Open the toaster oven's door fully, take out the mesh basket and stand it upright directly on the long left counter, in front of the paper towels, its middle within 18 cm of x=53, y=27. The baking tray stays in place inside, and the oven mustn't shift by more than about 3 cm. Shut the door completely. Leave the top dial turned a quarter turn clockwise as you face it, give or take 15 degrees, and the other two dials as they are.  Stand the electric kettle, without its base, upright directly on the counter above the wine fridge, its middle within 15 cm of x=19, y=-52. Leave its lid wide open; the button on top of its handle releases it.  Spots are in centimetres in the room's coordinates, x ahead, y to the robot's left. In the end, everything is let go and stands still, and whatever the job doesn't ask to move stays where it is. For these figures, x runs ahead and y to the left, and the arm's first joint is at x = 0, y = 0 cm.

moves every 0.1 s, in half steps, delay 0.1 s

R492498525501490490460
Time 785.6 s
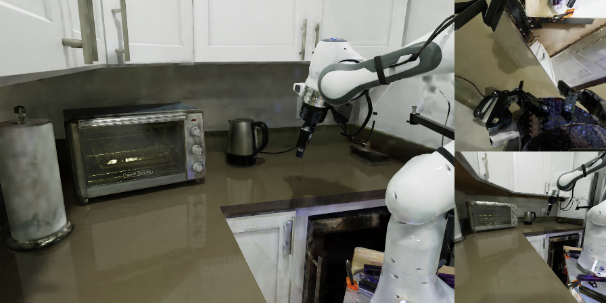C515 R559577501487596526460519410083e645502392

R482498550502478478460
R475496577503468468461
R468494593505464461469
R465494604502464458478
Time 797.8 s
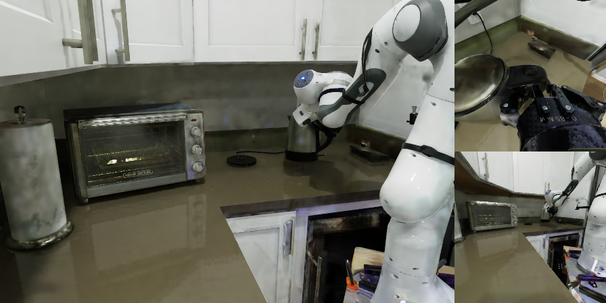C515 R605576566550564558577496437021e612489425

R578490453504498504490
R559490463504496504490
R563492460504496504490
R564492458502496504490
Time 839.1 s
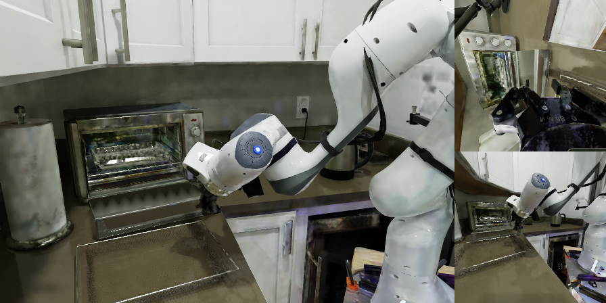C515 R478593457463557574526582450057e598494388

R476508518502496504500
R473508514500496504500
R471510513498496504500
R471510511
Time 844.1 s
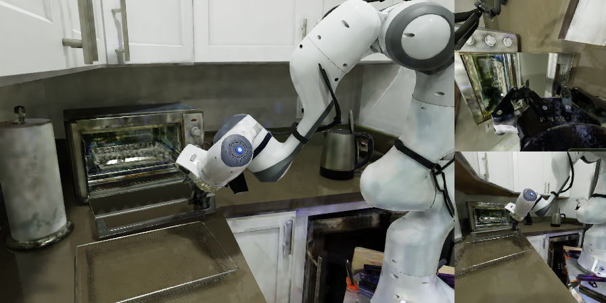C515 R470599477463559572527581448057e585491409

R471384531496498498500
R466372541494498497500
R462370550492496497500
R459376558492496497500
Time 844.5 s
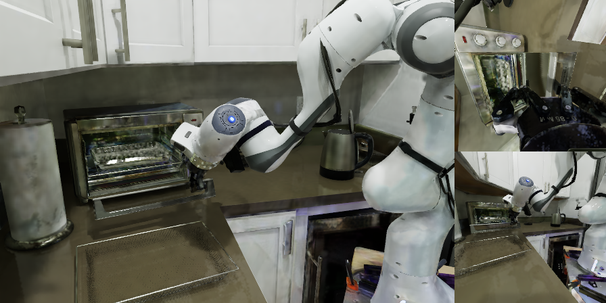C515 R468586480465563569529578444057e588491404

R457386562490496495500
R458402566490496495500
R458414568489498493500
R457430574489498491500
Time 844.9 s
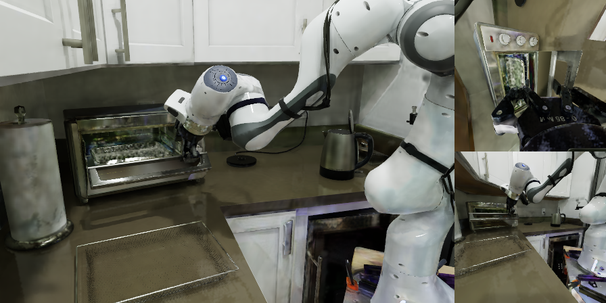C515 R463568488464565567529576442057e590490406

R453440581489498491500
R451452585491498493500
R452460587491500495500
R453470585493500495500
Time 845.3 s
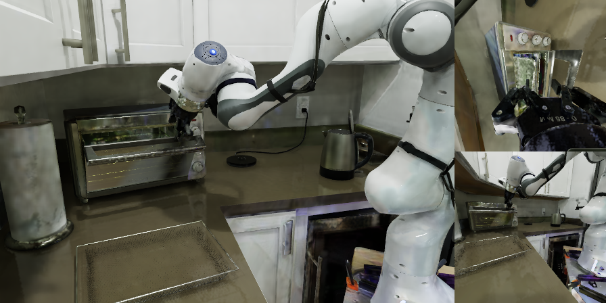C515 R458556497465565567530576442057e589490413

R453474585496498496500
R457480582
R463484578498498496500
R468492569500500496500
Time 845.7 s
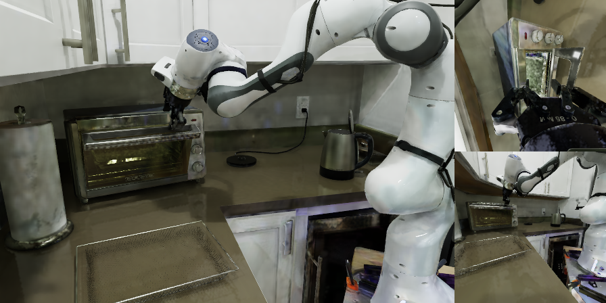C515 R453549505464565567529576442057e587491423

R473498561
R482502546
R491502533
R505492510497500494500
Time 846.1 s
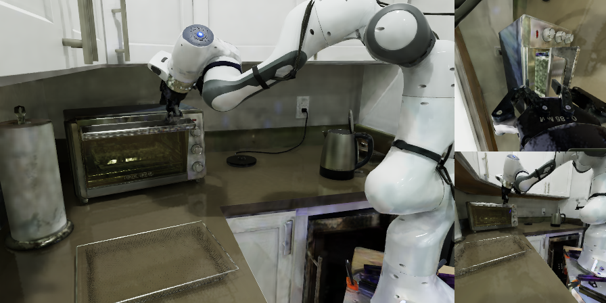C515 R449545511463563568529578444057e585492428

R517482490497500494500
R530474471495502492500
R541466460495502492500
R542480472497504492500
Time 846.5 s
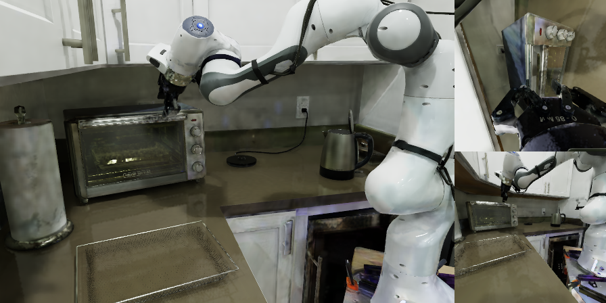C515 R448539508461563567528578444057e586491426

R539500490499504490500
R535518507499504490500
R528528518495504490500
R524532522495504490500
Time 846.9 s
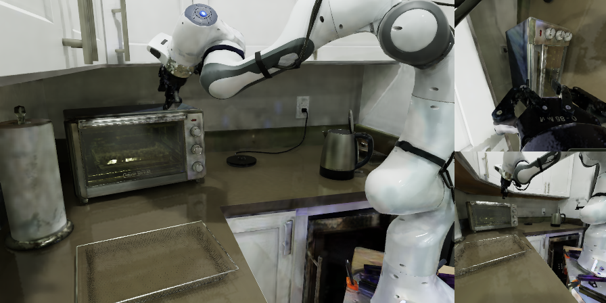C515 R451534503461562568528579445057e588490419

R522530520493504493500
R516524517495502494500
R507516509
R500508502
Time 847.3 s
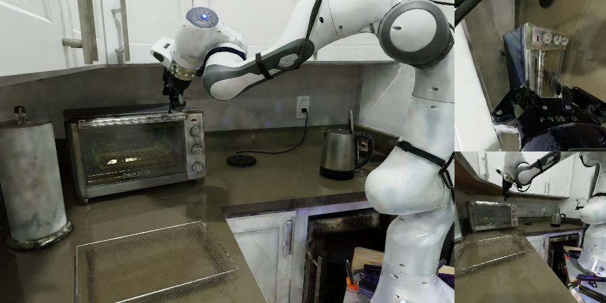C515 R454537505464564568529577443057e588490419

R496502498
R496500498
R494500499
R496500498
R496500498
R496498500
R496498500
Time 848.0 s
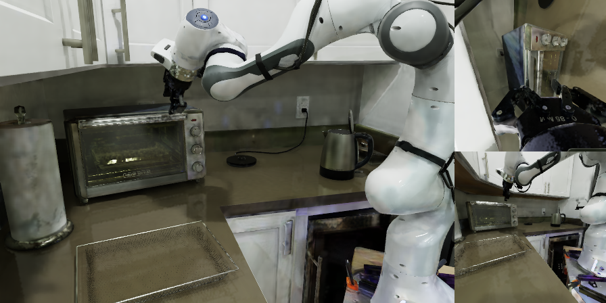C515 R454538505464565567530576443057e588490419

R496498500
R496498500
R498496500
R498496502
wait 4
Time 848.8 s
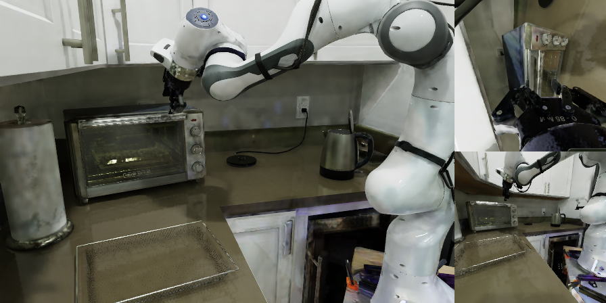C515 R454538505464565567530576443057e588490419

R521520508512500505493
R540540516525500512493
R544544516525500514495
R564558520532502517500
R578558521536502519500
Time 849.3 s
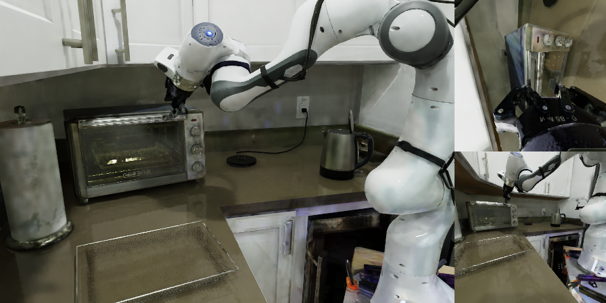C515 R455542508461557572527582450050e588490418

R574546513532502517500
R575554511532502517500
R560540503523502512500
R563546508527500514500
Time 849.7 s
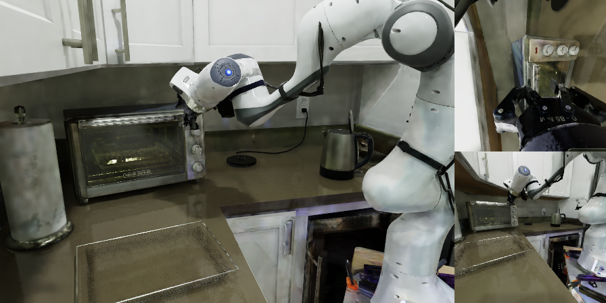C515 R462549512458541581520591464050e589490414

R555542505521500512500
R562552517525500514500
R569562526532502517500
R562556522527502514500
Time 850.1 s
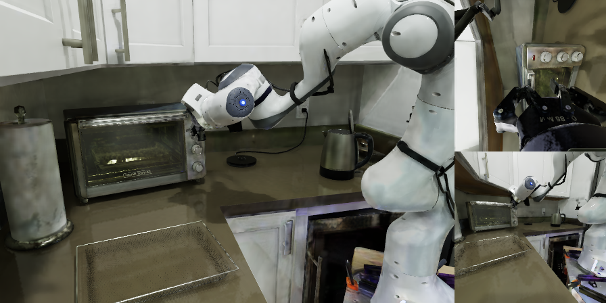C515 R468553515455527585513596476050e588490411

R561564527528500516500
R557566533528500516500
R538560541521500512500
R518556547511498507500
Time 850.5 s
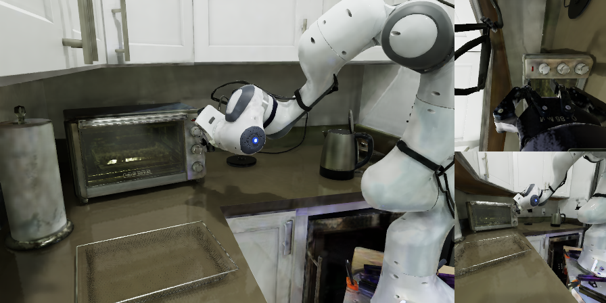C515 R475559521455508589505600494050e588490413

R498544546
R488532547
R482526544
R480522540
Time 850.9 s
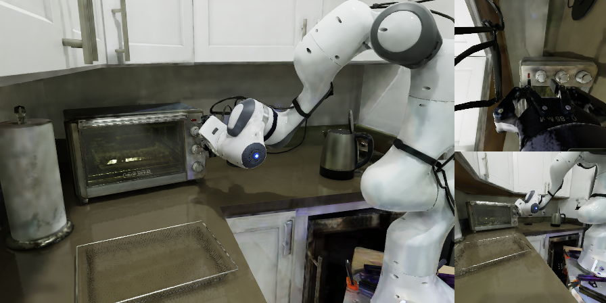C515 R476563527455502589502600498050e587491424

R481520536
R485520531
R488520525
R494520519
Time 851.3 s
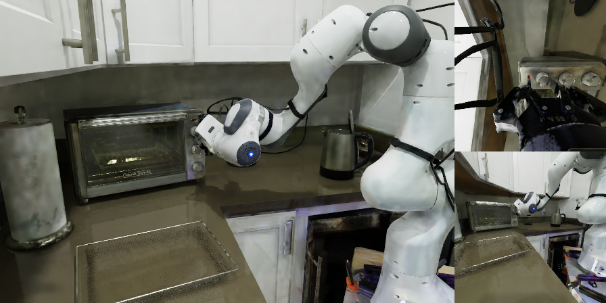C515 R473563532455502589500600498050e587492432

R500500500500500500500
hold
R502500498
R504500498
R504500498
R508508495498498498500
R513514493496496496500
R511518493496496496500
R512520495496496496500
R510520499496496496500
R506520503496496496500
R505522508496496496500
R503522512496496496500
R501522514496496496500
R500522518496496496500
R500522518496496496460
R500522518496496496460
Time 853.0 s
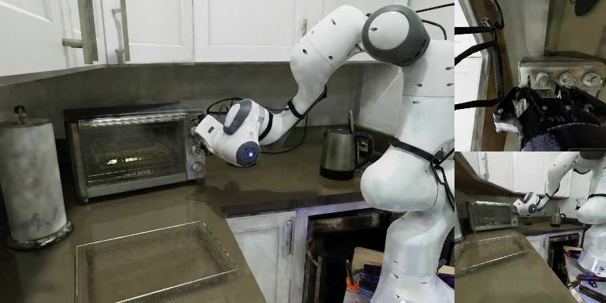C515 R473563532455502589501600498049e587492432

R500518518496496496460
R498510520498498498461
R498502522500498498470
R498500522500498498471
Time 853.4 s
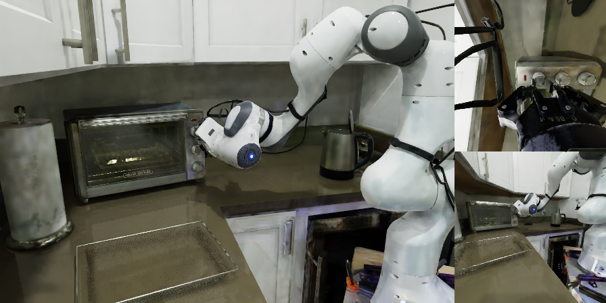C515 R473565532454503589501600497029e587492433

R498500522500498498471
R498502522500498498471
R498502522
R498500522
R498502522
R498502522
R498502522486498523490
R498502522474498549490
R498502522457500580490
R498502522447500601490
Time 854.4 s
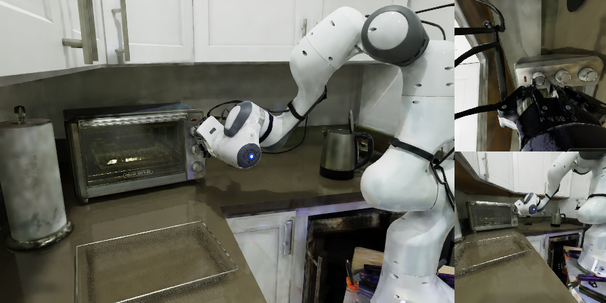C515 R473565531454503589488599490030e587492433

R498502522440502614490
R498502522438502618490
R498504522438502618490
R498504522438502618490
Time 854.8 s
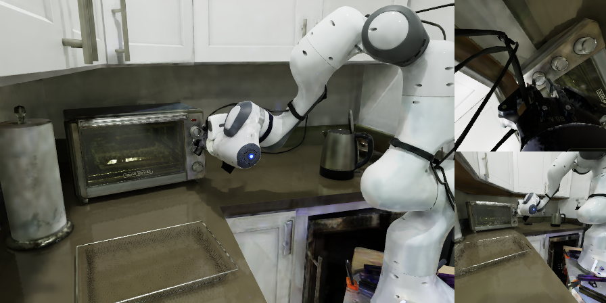C515 R473564531454503589439571466030e587492433

R498506522443502606490
R498506522448500595490
R498506522460500570490
R496508522468500551490
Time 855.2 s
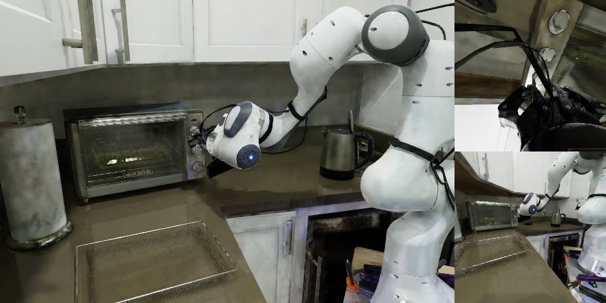C515 R473564532454501589413521455029e587492433

R496508522481498530490
R496508522486498517490
R496508522491498509514
R496508522492498505514
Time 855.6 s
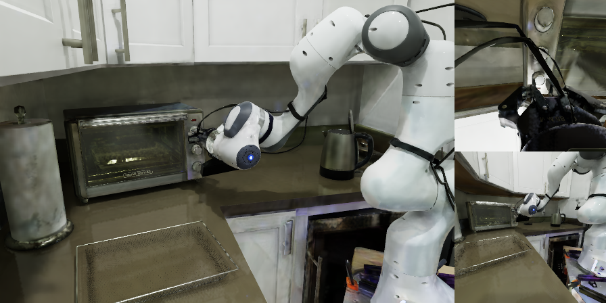C515 R473564532454500589411503454029e587492433

R496508522494498503514
R500510520494498501508
R501518508494498499500
R499518494496496496500
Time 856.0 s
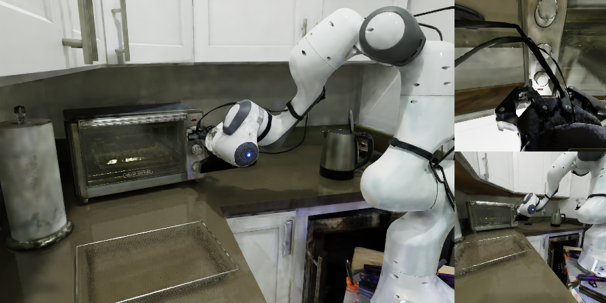C515 R473563536454501589411499454043e587493436

R501510488
R501502488
R503498490
R505496491
